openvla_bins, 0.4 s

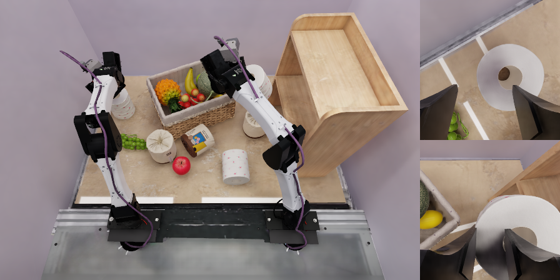R 120 -234 859, 44 -51 74, 87 5 -49, 31. L -442 -194 1001, -64 3 77, 49 -76 43, 70. Camera 945, 0 -48 -88

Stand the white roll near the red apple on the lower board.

129 128 128 133 128 131 0 126 129 127 127 127 127 211
